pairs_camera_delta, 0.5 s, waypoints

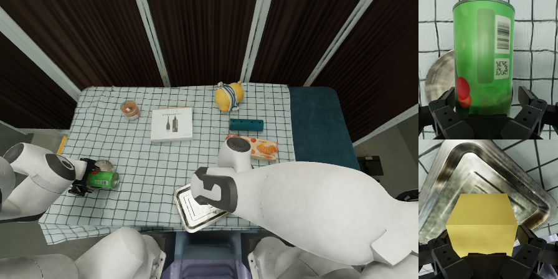R 31 229 765, -15 66 73, 89 42 -19, 84. L -492 174 807, 13 41 90, -8 91 -40, 84. Camera 841, -1 -41 -91

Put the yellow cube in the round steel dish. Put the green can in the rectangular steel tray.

R: position x=-8 y=+1 z=+10 rotation rx=+0.5 ry=+0.3 rz=-0.3 grip=-67 | L: position x=+0 y=-5 z=-1 rotation rx=-0.1 ry=-0.1 rz=+0.4 grip=-69
